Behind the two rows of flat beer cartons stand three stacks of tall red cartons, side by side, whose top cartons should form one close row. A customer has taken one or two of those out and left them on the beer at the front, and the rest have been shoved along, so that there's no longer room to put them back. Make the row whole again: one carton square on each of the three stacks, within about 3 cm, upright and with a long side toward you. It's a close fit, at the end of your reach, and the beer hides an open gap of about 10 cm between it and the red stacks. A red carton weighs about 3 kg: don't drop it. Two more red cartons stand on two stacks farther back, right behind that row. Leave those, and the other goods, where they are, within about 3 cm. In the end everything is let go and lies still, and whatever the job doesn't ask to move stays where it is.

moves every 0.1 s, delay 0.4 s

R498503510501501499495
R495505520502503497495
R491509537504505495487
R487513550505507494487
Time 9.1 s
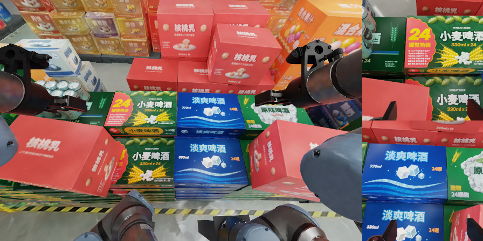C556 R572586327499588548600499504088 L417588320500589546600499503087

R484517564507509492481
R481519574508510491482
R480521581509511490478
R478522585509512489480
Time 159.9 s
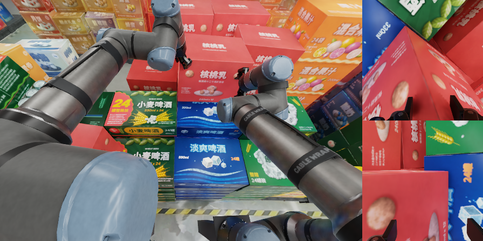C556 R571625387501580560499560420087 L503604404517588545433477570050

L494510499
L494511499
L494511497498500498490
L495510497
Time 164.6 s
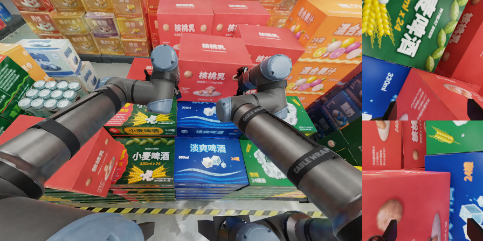C556 R571624387501580560499560420087 L493626385504584554460452578087

R505501500 L526537501506527513500
R505501500 L521535507506523511500
R505501500501501500500 L516532511506520510500
R504501501 L512528515504515508500
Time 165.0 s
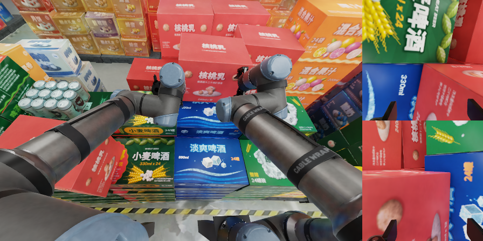C556 R571624387501580560499560420087 L500634382507583556486445583087

R503501500 L508524518503511506500
R502501500 L505519518502507504500
L503514518501504502500
L502509513
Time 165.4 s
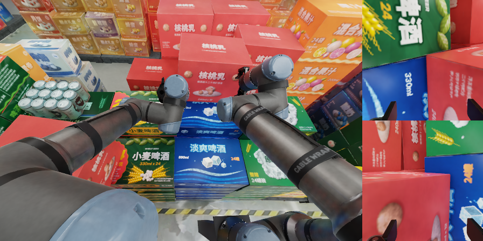C556 R572624387501580560498560420087 L506643383511581558508441580087

L500506509
L500503505
L500502503
hold
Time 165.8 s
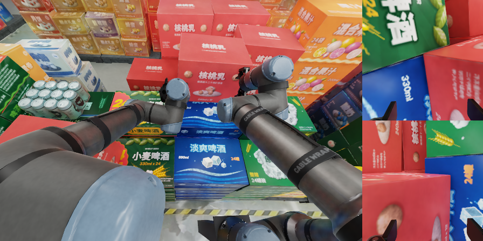C556 R572624387502580560498560420087 L507647387512580559516440578087

hold
hold
R500500502 L500500502
R500500503 L500500503
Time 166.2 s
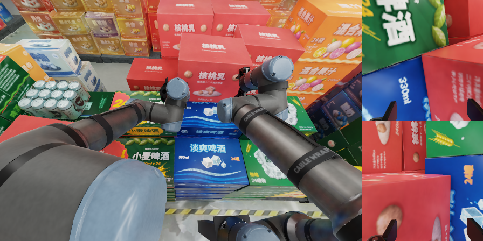C556 R572624387502580560498560420087 L507649389512580559516440578087

R499499504 L500499504
R499498505 L500499504
R499498505 L500499504
R499498505 L500499504
R500498504 L500499504
R500497504 L500499504
R500497504 L500499503
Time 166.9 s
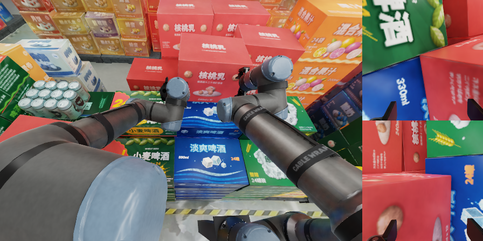C556 R572625388502580560498560420087 L507648390512580559516440578087

R500497504 L500499503500499500500
R500498504 L500499502
R500498504499499500500 L501499502
R500499504 L501500502
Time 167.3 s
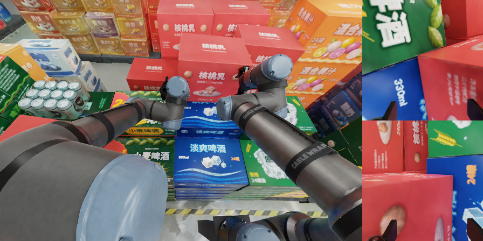C556 R572624389502580560498560420087 L507648391512580559516440578087

R501499505 L501500502
R500499505 L501500503
R500499506 L501500504
R500499506 L501500504
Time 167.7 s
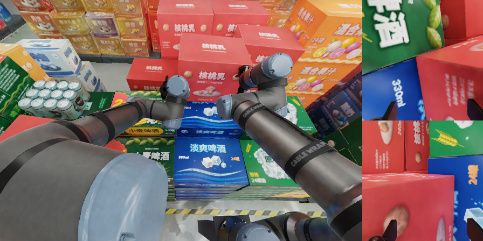C556 R573624390502580560498560420087 L507648392512580559516440578087

R499500507 L500500505
R499500507 L500500505
R500500507 L500501506
R500500507 L500501506
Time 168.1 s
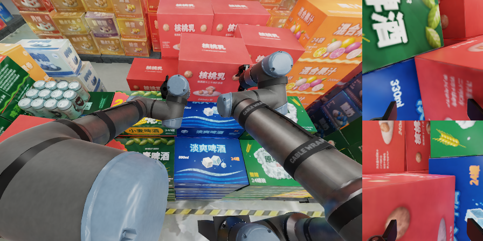C556 R573624391501580560498560420088 L508648393512580559516440578087

R500500507 L500501506
R500500507 L500501506
R500500507 L500501506
R500500507 L500501506
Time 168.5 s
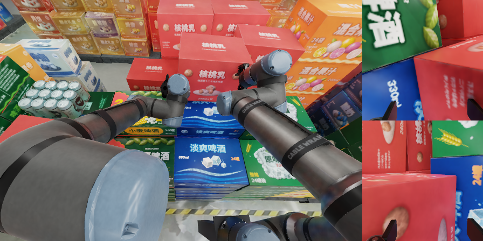C556 R573624393501580560498560420088 L508648394512580559516440578087

R500500507 L500501506
R499500507 L500500507
R500500500 L500500500
R500500500
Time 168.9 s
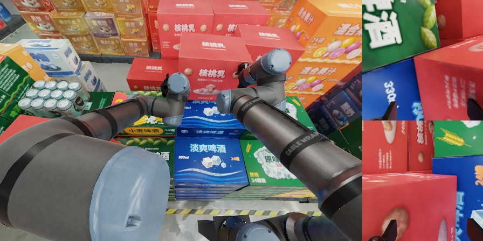C556 R573624394501580560498560420088 L508648395512580559516440578087

hold
L500500494
L500500494
L500500494
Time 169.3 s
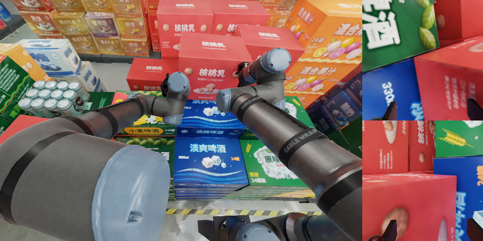C556 R573624395501580560498560420088 L508648396512580559516440578087

L500498495
L500498497
L500498498
hold
hold
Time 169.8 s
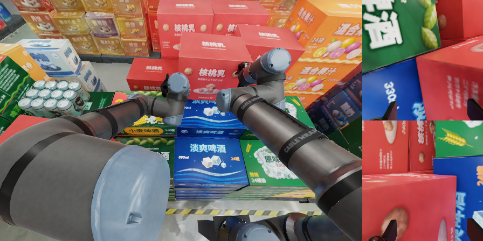C556 R573624395501580560498560420088 L508648395512580559516440578087

hold
hold
L500501502
R499500501 L500501503
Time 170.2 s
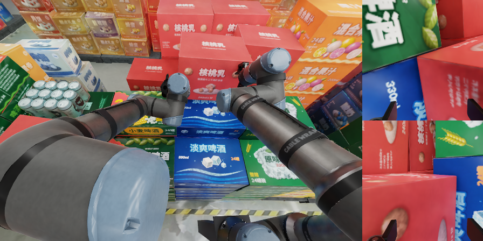C556 R573624395501580560498560420088 L508648394512580559516440578087

L500501505
R499500502 L500502506
R499500502 L500503506
R499500503 L500503506
R499499503 L500502506
R499499504 L500501505
R499498504 L500501505
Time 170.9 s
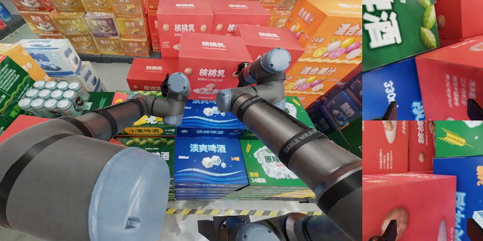C556 R573624395501580560498560420088 L508647395512580559515440578087

R499498505 L500501505
R499498505 L500501505
R499498506 L500501506
R500499506 L500501506
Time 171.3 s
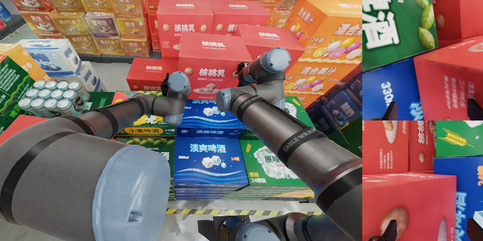C556 R573624396501580560498560420088 L508647397512580559515440578087

R500499506 L499502506
R500499506 L499502506
R500500506 L499502506
R500500506 L499502506
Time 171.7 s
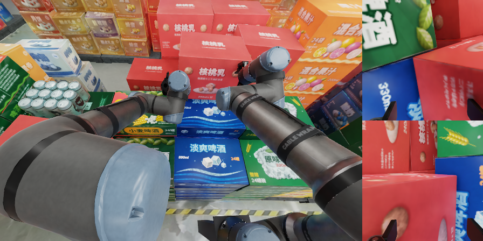C556 R573623397501580560498560420088 L508647398512580559515440578087

R500500506 L499502506
R500500507 L499502507
R500500507 L499502507
R500500507 L499502507
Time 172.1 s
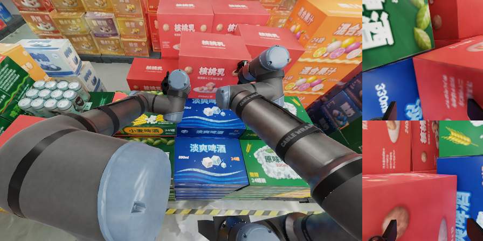C556 R573623398501580560498560420088 L508647399512580559515440578087

R500500506 L499503506
R500500506 L499503506
R500500506 L500503506
R500500500 L500500500
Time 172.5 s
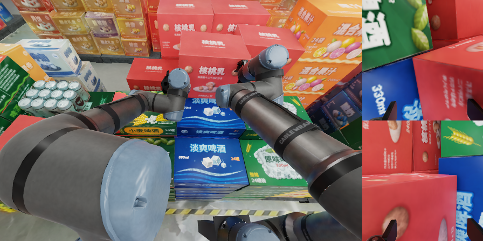C556 R573623399501580560498560420088 L508647400512580559515440578087

L500500500
hold
hold
hold
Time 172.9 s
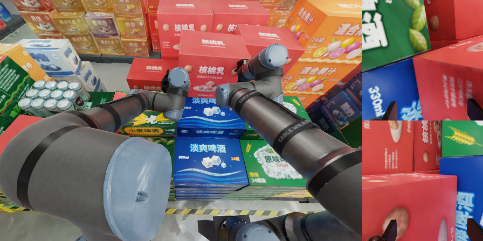C556 R573623400501580560498560420088 L508647402512580559515440578087

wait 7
R500500501 L500501501
L500502501
R500500503 L500502502
R499500503 L500503503
R499500504 L500504503
R499500505 L500504504
R499500505 L500503504
R499500505 L500502504
R500500505 L499502505
R500501505 L499501505
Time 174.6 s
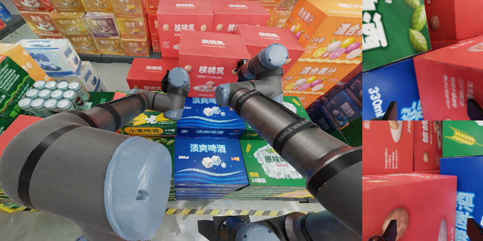C556 R573623401501580560498560420088 L508647402512580559516440578087

R500501505 L500501505
R500501505 L500502505
R500501505 L500502505
R500501505 L500502505
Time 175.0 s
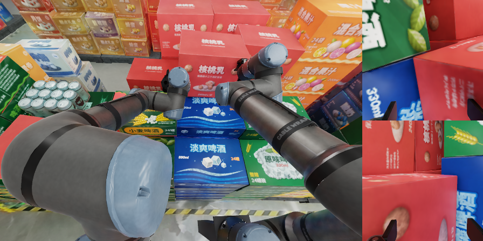C556 R573623402501580560498560420088 L508647403512580559516440578087

R500501505 L500502505
R500502505 L500502505
R500502505 L500502505
R500502506 L499502505
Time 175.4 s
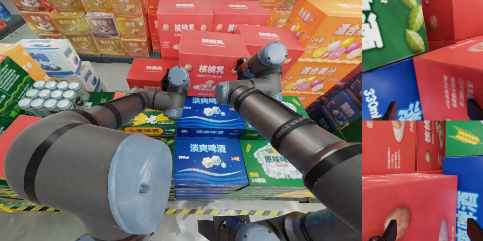C556 R573623403501580560498560420088 L508647404512580559516440578087

R500502506 L499502505
R500502505 L499502505
R500502505 L500502506
R500502505 L500502506
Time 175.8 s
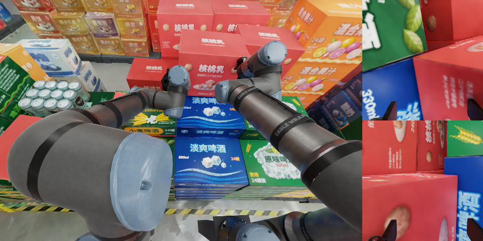C556 R573623404501580560498560420088 L508647405512580559516440578087

R500502505 L500502506
R500502505 L500502505
R500502505 L500502505
R500502505 L499502505
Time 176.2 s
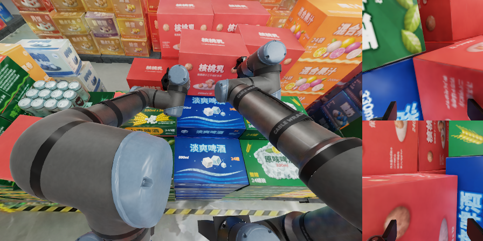C556 R573623405501580560498560420088 L508647406512580559516440578087

R500502505 L499502505
R500502505 L499502505
R500502505 L500502505
R500502505 L500503505
